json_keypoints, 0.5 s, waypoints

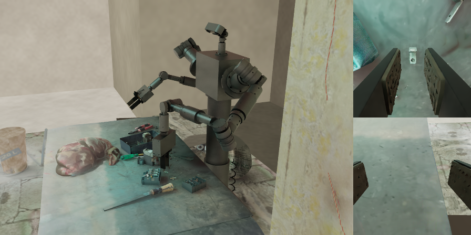R 375 -447 122, 79 -1 -61, -3 -100 -2, 78. L 379 277 40, 0 0 -100, -74 -67 0, 22. Camera 849 1741 846, -32 -88 -34, -94 34 0
{"right": {"points": [279.3, -446.1, 194.5, 375.8, -398.4, 122.3, 373.2, -496.4, 120.8]}, "left": {"points": [378.7, 276.6, 160.3, 363.2, 263.0, 40.3, 394.2, 291.3, 40.4]}}

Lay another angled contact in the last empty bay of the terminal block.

{"left": {"points": [379.8, 276.6, 137.9, 364.1, 263.1, 17.8, 395.3, 291.5, 17.9]}}
